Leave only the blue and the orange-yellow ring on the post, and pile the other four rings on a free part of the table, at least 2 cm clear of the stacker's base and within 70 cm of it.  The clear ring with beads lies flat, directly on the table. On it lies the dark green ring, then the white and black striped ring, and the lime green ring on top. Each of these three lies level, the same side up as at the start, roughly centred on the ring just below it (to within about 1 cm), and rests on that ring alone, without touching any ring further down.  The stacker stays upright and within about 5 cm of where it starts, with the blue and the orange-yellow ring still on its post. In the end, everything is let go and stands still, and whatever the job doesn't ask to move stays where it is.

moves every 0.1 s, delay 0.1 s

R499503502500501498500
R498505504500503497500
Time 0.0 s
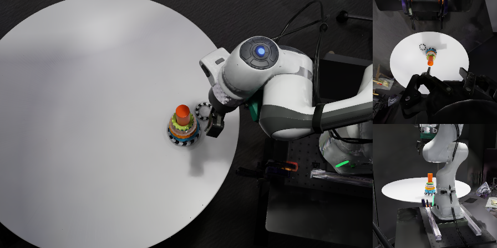C574 R516786340480598498484494402089e646695333

R494513510499507492500
R490518515498510488500
R485525522497514483500
R481530527496516480500
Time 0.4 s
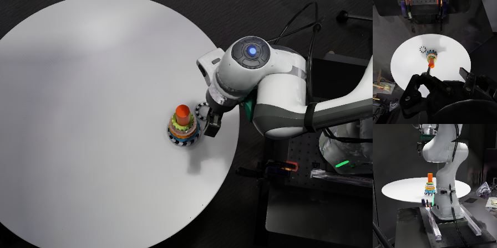C574 R515790341485599497478494403089e641694333

R478533530495518478500
R476535531494518477500
R475535531493518477500
R475534530492518477500
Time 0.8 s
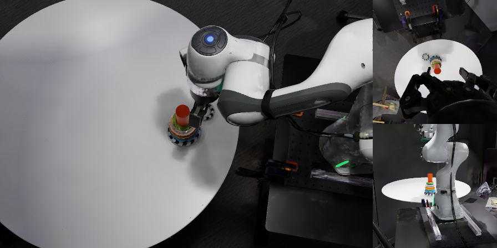C574 R512799347501600493463494407089e624691335

R474534528490519478500
R474533527489519479500
R474533525488519480500
R474533525487519480500
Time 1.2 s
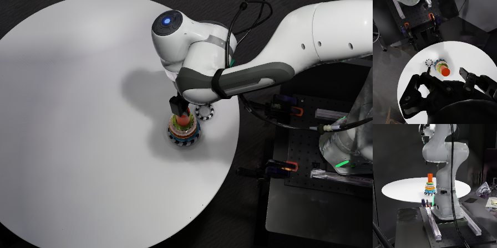C574 R507811357522596482445497417089e599694343

R474533524486519480500
R473533524485519481500
R473533524484519482500
R472533525483519483500
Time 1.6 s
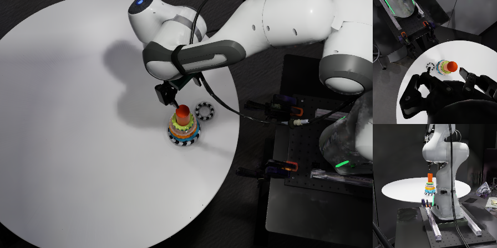C574 R502821364534587465431498428089e579704352

R474533522482518483500
R475533520482518484500
R479534511481518485500
R483534503481518486500
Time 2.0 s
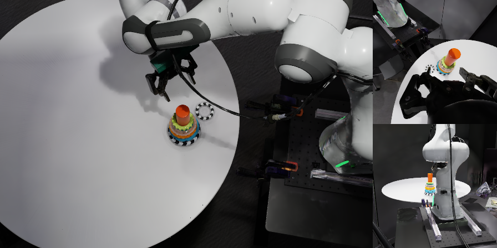C574 R498831370538576447420498440089e565717361

R487524499486513490500
R490518493488511492500
R493511489490509493500
R494507486491509494500
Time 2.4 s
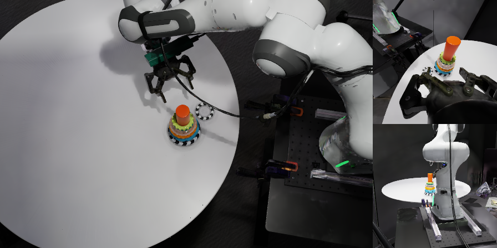C574 R496842371536561430412499453089e557731370

R496505488492508495500
R497503491493507496500
R498502492494506496500
R498500493494506496500
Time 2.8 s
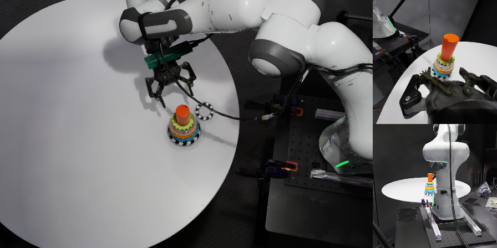C574 R495845367535556425409499458089e556735372

R499500492494505497500
R499500491495505497500
R500501491495505497500
R500499493496505497500
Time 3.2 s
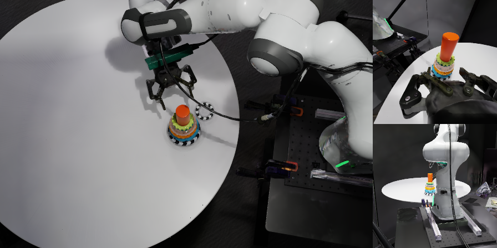C574 R495847366533553422408499461089e556737373

R500497494496504497500
R500496496497503497500
R500495497497503498500
R500494497498503498500
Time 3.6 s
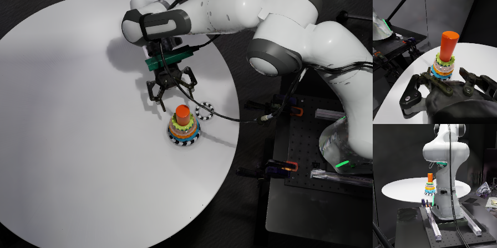C574 R496848365532552421408499462089e555738374

R499494497498503498500
R500495498498502498500
R500496498
R500498499
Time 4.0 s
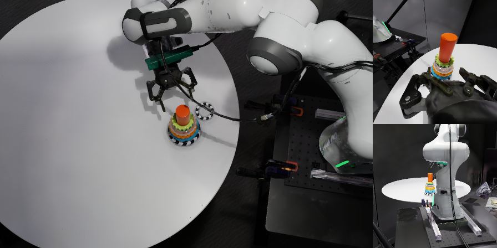C574 R496847364532550419407500463089e556738374

hold
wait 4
R501503496
R502505492
R504510484
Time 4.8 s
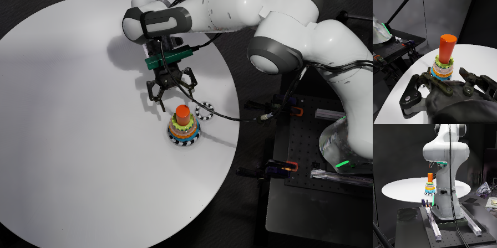C574 R496847364532549419407500464089e556738374

R506515478
R507517478
R507517479
R507515482
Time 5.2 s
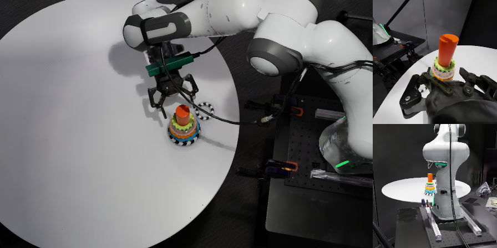C574 R497849358532547418407501464089e555738373

R507513484502501502500
R507511486502501502500
R507510488502500503500
R506507492503500503500
